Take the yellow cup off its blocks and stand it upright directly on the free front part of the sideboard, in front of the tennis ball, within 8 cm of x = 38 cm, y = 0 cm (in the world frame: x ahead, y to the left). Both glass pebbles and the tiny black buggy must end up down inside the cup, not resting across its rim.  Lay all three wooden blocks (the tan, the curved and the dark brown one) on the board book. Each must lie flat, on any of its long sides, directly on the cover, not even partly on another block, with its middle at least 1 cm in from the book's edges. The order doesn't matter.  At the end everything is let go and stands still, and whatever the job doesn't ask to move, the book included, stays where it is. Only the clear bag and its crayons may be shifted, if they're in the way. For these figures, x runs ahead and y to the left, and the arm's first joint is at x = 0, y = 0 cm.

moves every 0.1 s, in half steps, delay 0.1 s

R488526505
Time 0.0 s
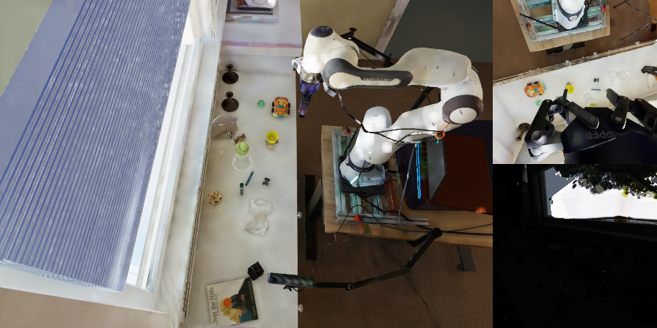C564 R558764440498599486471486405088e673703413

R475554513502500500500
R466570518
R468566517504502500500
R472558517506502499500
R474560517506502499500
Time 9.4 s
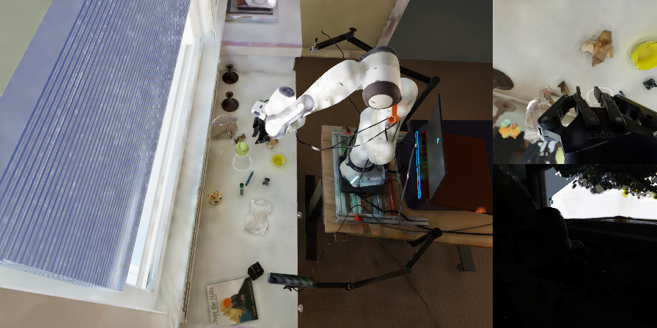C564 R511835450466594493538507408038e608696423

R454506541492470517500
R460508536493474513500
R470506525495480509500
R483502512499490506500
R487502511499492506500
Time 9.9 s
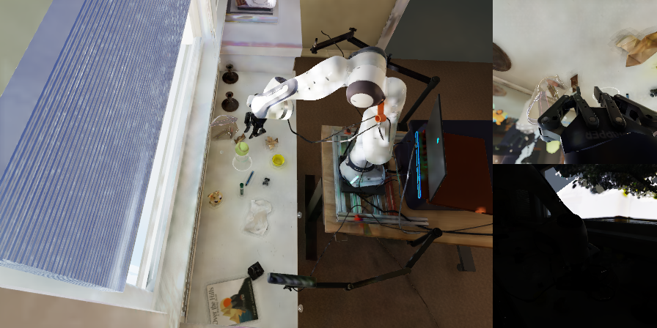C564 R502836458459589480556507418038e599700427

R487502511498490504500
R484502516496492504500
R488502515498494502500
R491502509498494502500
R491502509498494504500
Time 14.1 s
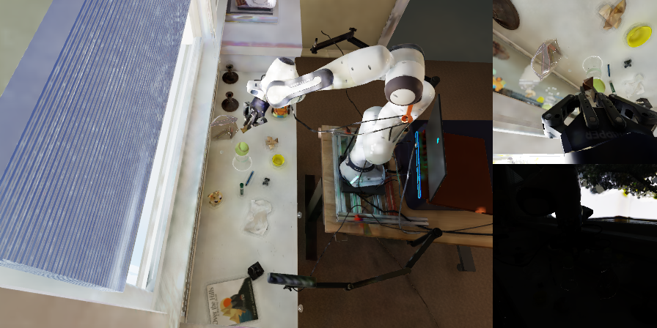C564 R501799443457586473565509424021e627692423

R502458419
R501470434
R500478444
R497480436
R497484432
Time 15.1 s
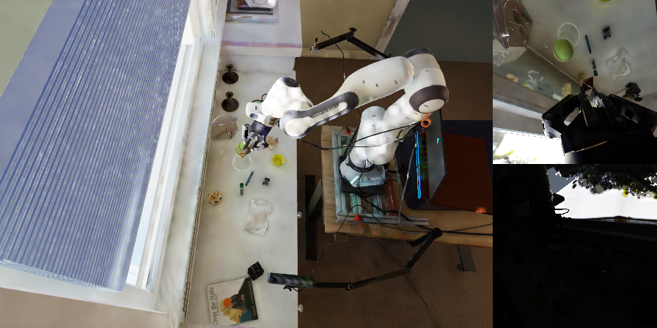C564 R500787405457586473565509425021e638692416

R493516436
R491518437
R491520437
R491524437
R489524437
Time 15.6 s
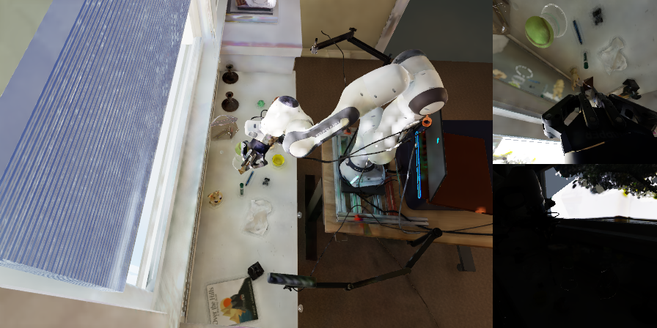C564 R499791387458587473565509425021e634692414

R489522435
R489520435
R489520435
R489520435500492500490
R489518435500486500490
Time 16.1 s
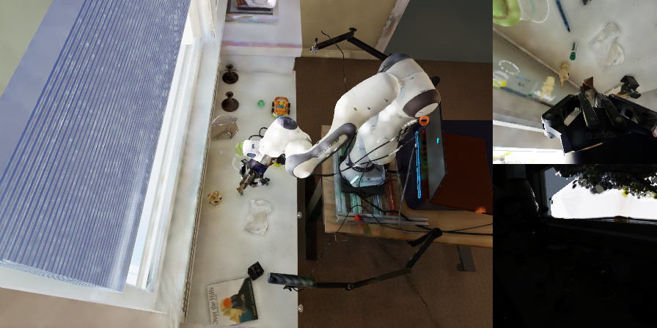C564 R497797370458587473566509425021e625693412

R487518435498484498490
R487518435498484498490
R489518431498482498490
R489516431498482498490
R489516433498482498490
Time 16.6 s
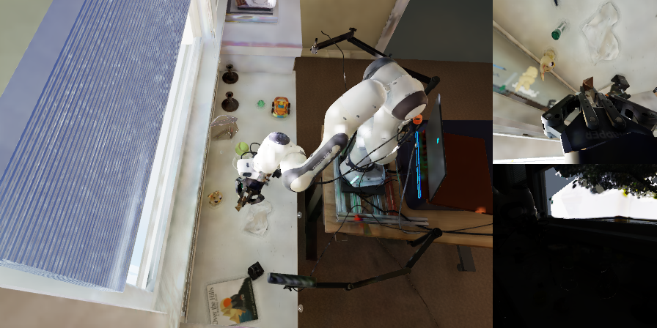C564 R495802352463587466577508437021e615695410

R489516433498480498490
R489514433498480498490
R489514431498480498490
R489514433498478498490
R489516433498478496490
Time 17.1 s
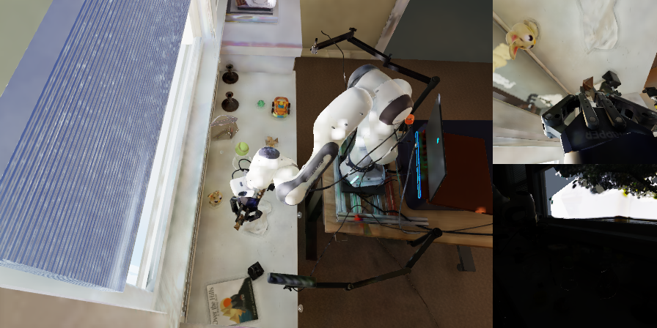C564 R493807335471587459588506452021e604698407

R487514433498480496490
R487514431500478498490
R489514431500478498490
R489516433500480498490
R487514433500480498490
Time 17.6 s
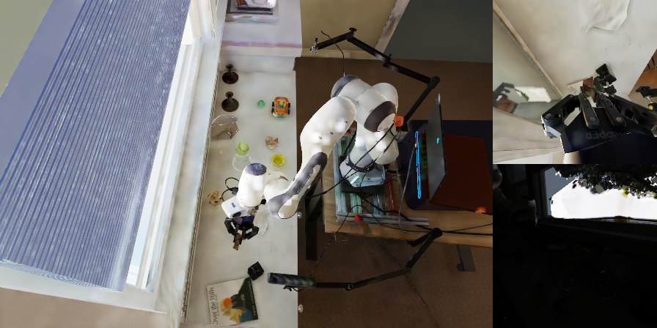C564 R492811317482587454595504471021e592705403

R489514433500478498490
R489516433500478496490
R487516435500480496490
R487516433500480498490
R487518431500480498490
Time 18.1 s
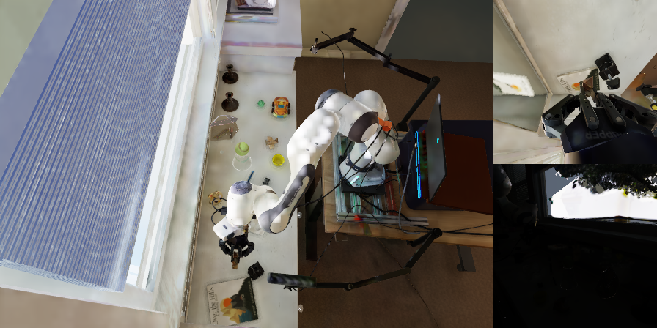C564 R490815299493587451599502490021e581715397

R487520433502480498490
R487520435502480498490
R487520435500482498490
R488520443500484498490
R489518455502488498490
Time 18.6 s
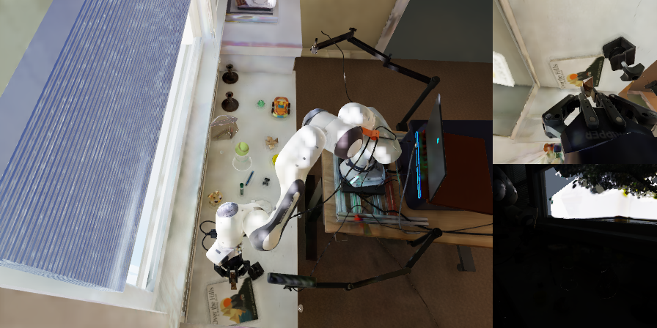C564 R488820282503586450600501508021e572728389

R492514465502490500490
R493506477502494500490
R494510483502496500490
R495514486502496500490
R496514484
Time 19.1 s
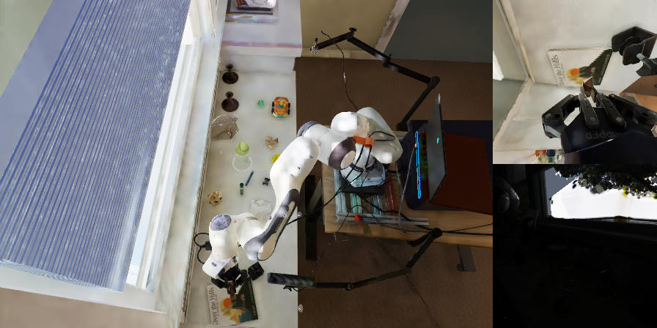C564 R487823274507587451599500515021e569737384

R497512486500496500490
R497508488
R497508490502496500490
R497510488
R497508490
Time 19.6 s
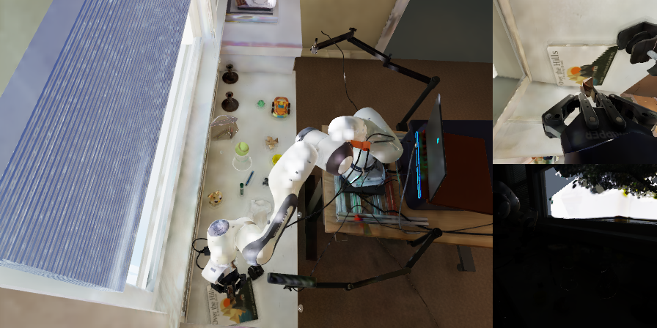C564 R487825270509587451598500518020e567742381

R496506496
hold
hold
hold
hold
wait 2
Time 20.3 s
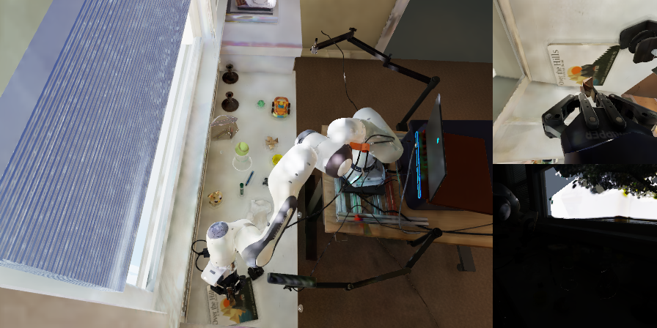C564 R486826270509587451598500518020e567744380

hold
hold
R497528492
R495552486
R494562483500498500490
R493542487
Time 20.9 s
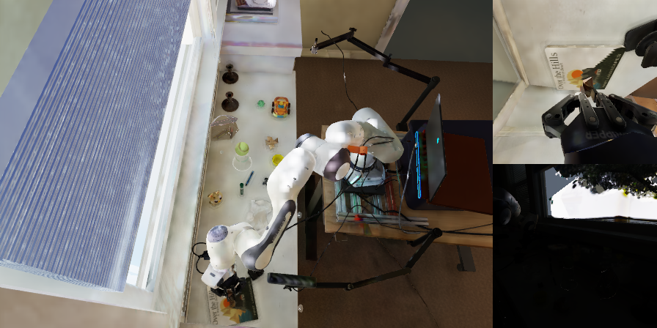C564 R486833268509587452598499518020e566748378

R495522490
R497520494
R499522492
R497518494
R497512494
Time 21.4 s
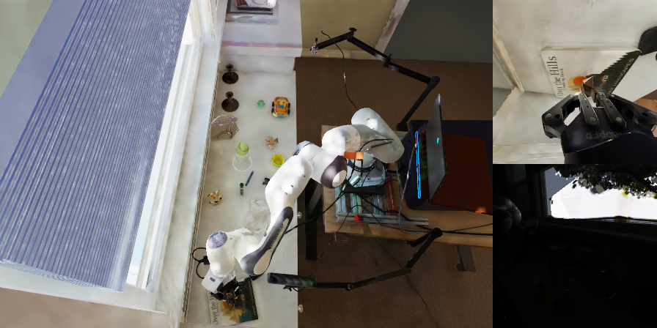C564 R485841266510587452598499519020e566756375

R498512496
R499514494
R497514494
R498508496
R498504500500500500514
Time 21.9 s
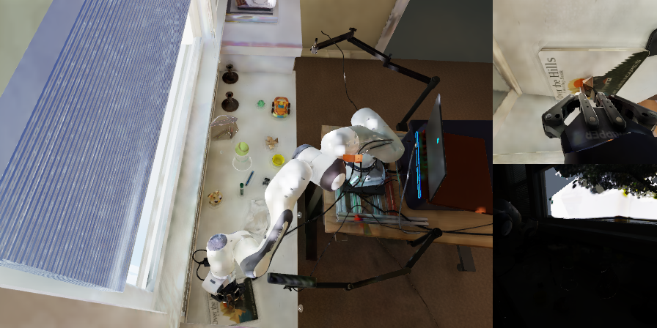C564 R485844265510587452598499519020e566759374

R500502502500500500512
R500502502500500500512
R500500500500500500505
hold
hold
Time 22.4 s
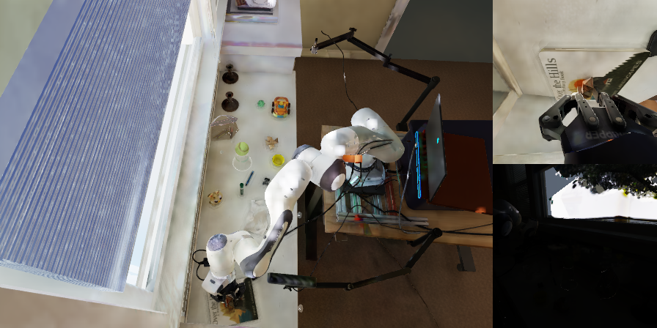C564 R485844265510587452598499519032e566758375

R501474506
R501448512
R496418541502512500500
R495412565504522498500
R491416583506530499500
R493422581506534499500
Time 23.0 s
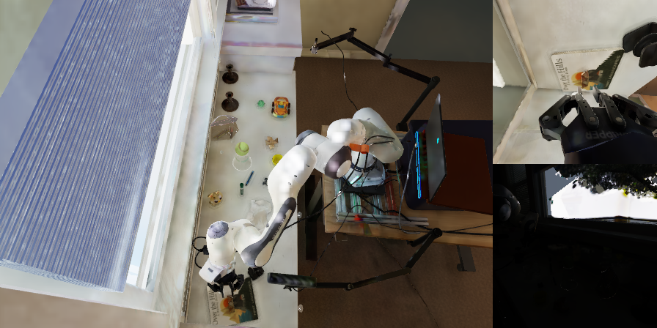C564 R482827274504588453600499507032e568742381

R490426577508536501500
R490428579508536499500
R489434586508538499500
R491442587508538499500
R496458579506532499500
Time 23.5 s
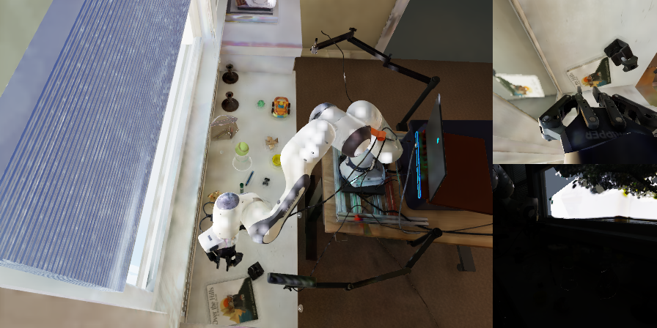C564 R478807296489591460596499473032e578720390

R499468566506526497500
R498478561506524497500
R499480564506526497500
R503480566506526497500
R505482564506524497500
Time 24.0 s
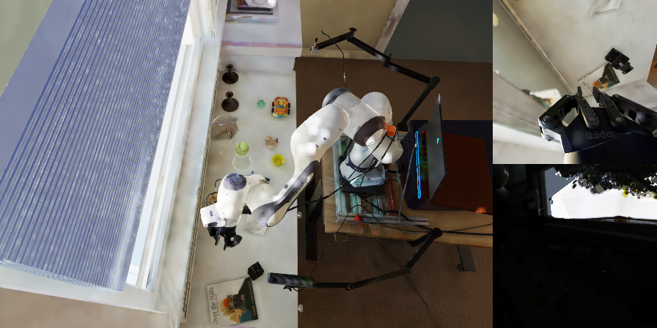C564 R477799314482593468586499449032e587710396

R503486564506526497500
R503486566506528497500
R505488562504524498500
R504490560504522496500
R503492566504526496500
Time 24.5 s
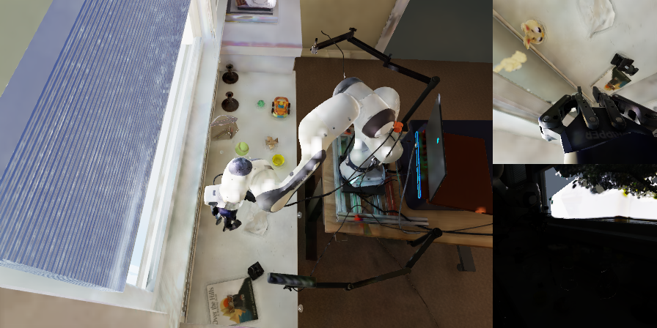C564 R477794330478595477572500430032e594704400

R503492564506524495500
R507492564506524495500
R507494564504528496500
R505496562504524498500
R507496562504522496500
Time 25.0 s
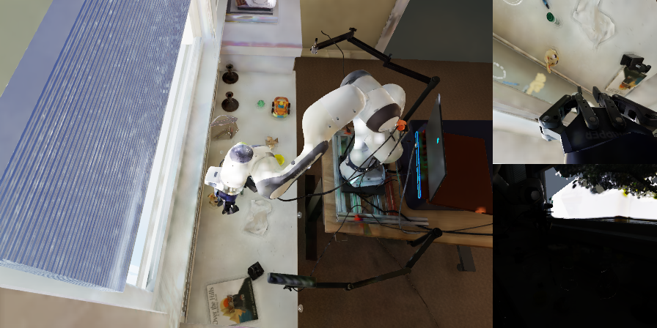C564 R477792347477596485553500415032e598701404

R507496564503526494500
R505496562504524496500
R506498560504524496500
R508502559502526496500
R505500570501528494500
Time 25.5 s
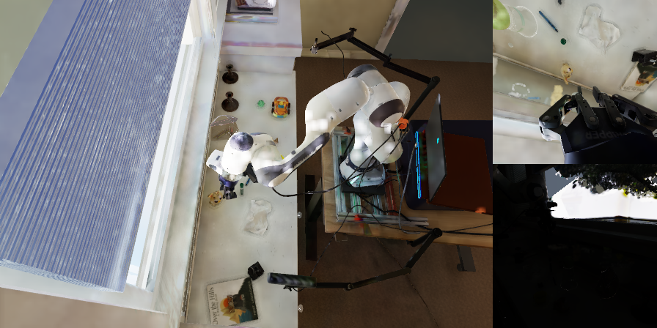C564 R478792363479597493532500405032e602699407

R508500572501528494500
R508500557503522494500
R506502558502524496500
R507504564501528494500
R507504564501524494500
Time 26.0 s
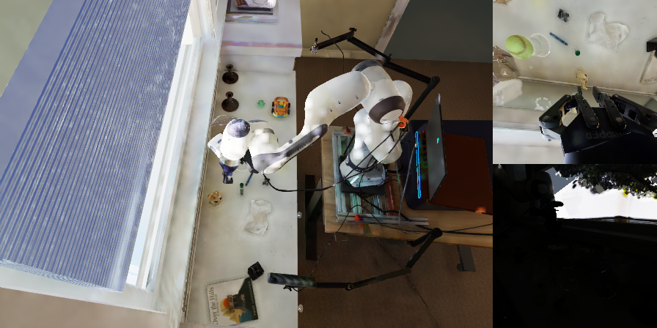C564 R479792380483598499507500400032e603698410

R506504560499522494500
R506506560500526496500
R506506560500524496500
R506508558499522494500
R506510560499526494500
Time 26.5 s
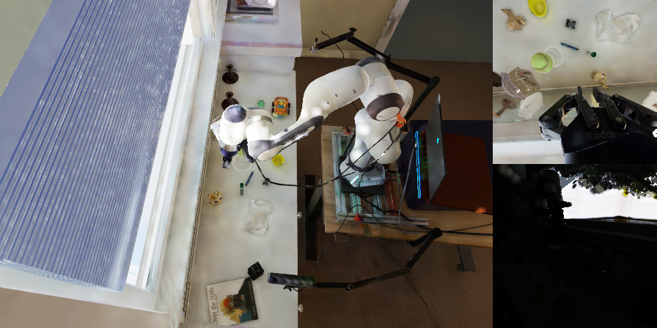C564 R480793397487599502484500401032e604698413

R504510560499524494500
R502512558497524494500
R504516558497526494500
R502516558497522494500
R502520556497522494500
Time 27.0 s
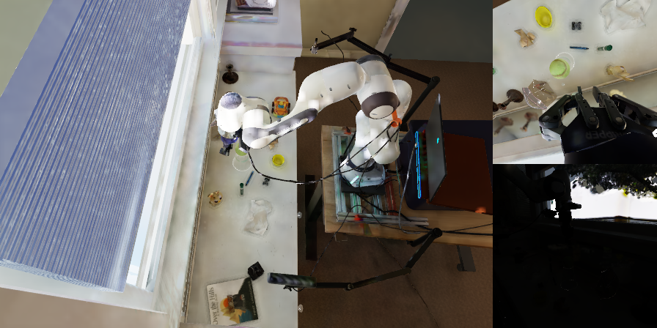C564 R481797414493600504461500408032e602698416

R502522556497526494500
R502524558498526496500
R502528554496524496500
R500532552496524496500
R500536554496524496500
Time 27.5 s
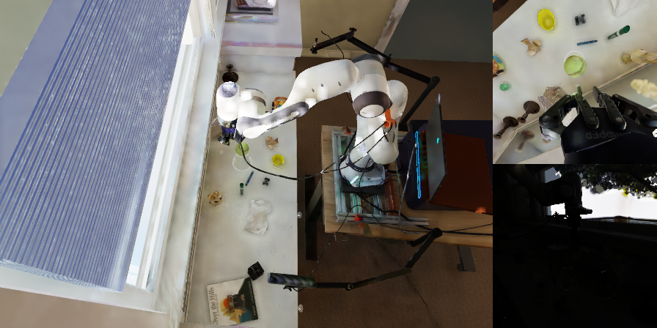C564 R482803429498600502441501419032e598700418

R498542553496524496500
R497544547496524496500
R497548547496524496500
R497550545496524496500
R498552542496522498500
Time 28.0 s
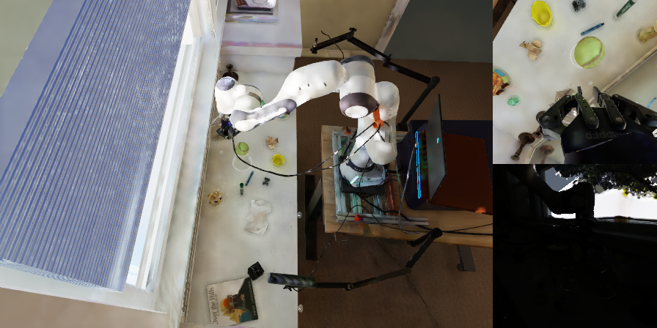C564 R483815443502600499424501435032e591704420

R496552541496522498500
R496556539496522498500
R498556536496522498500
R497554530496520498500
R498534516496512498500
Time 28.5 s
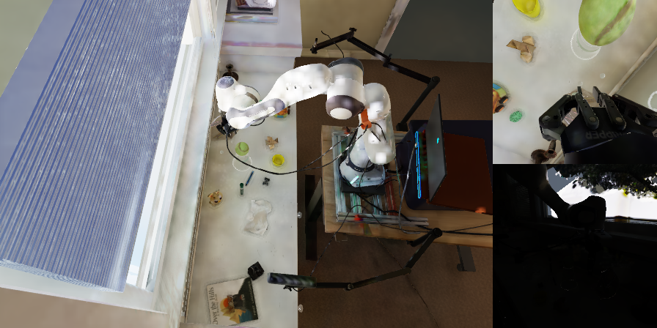C564 R483829454503600496412501452032e583709423

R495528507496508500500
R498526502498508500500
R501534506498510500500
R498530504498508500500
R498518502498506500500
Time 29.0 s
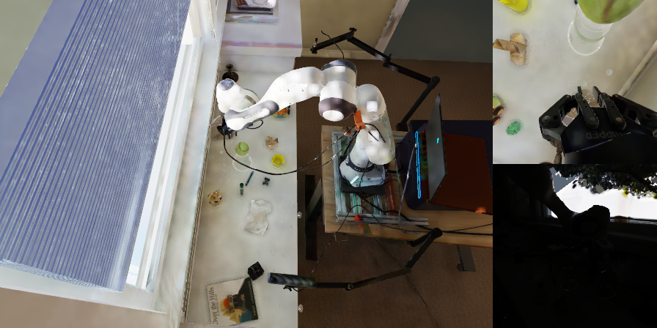C564 R483837456503600494408501460032e579713424

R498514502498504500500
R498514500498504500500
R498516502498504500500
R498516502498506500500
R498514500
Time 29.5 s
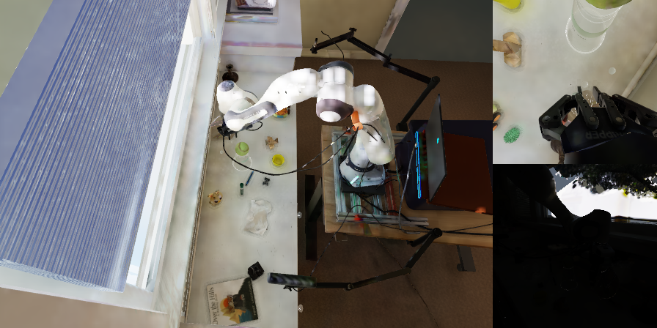C564 R483841457503600493407501464032e577715424

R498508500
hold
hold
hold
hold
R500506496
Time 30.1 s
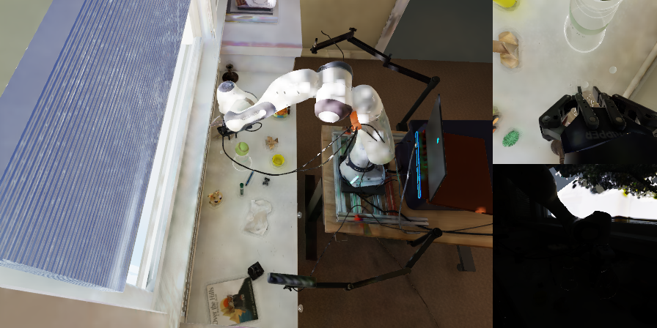C564 R483842457503600492406500465032e576716425

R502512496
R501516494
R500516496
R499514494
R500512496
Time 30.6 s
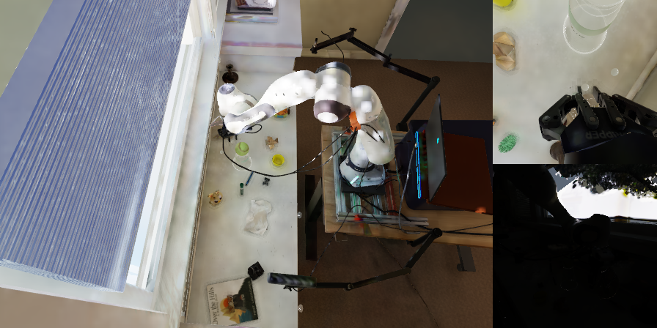C564 R483845456503600492406500465032e575717425

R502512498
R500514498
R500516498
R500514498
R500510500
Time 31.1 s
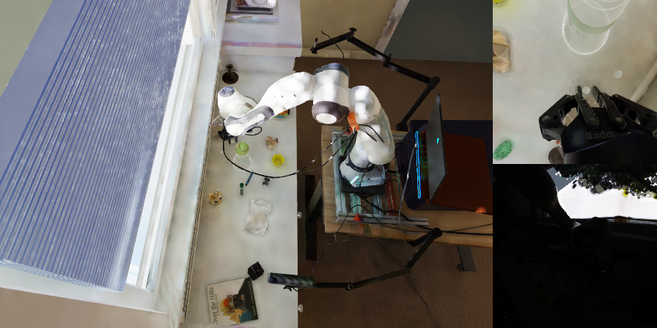C564 R483849456503600492406500465032e574718425

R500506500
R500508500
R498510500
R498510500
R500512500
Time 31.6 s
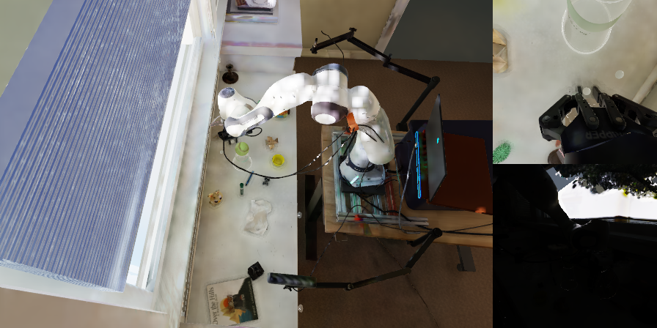C564 R483850456503600492406500465032e573718425

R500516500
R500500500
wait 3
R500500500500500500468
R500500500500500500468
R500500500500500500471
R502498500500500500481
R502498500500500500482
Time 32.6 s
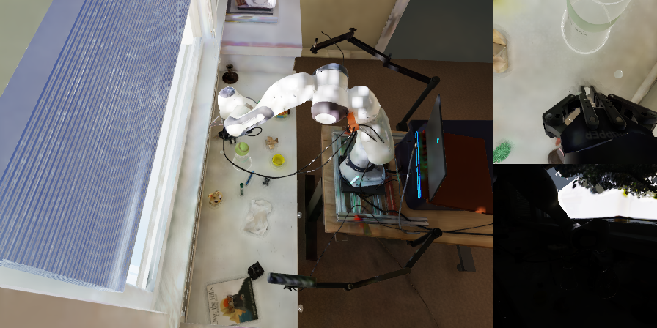C564 R483850456503600492406500465018e574718425

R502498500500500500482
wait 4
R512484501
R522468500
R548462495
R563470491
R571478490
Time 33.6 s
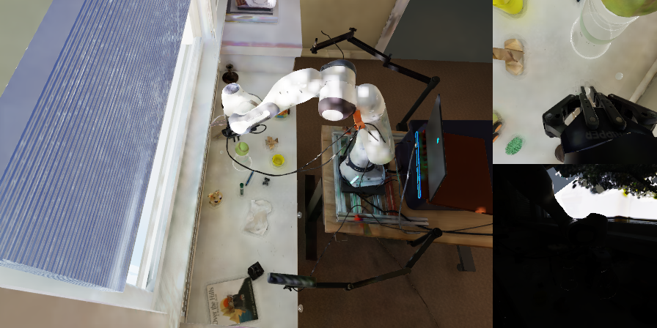C564 R489844455503600491406500465018e580712424

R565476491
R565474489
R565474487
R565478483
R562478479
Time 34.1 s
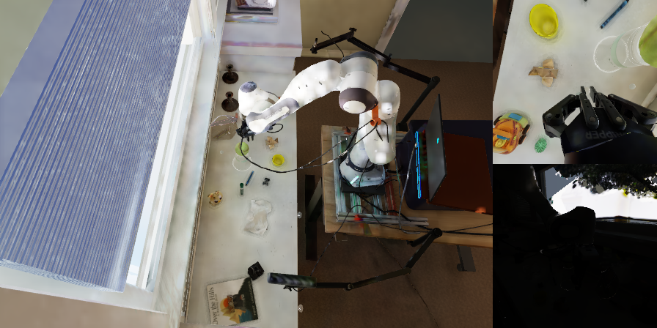C564 R507837452503600491406500465018e595702424

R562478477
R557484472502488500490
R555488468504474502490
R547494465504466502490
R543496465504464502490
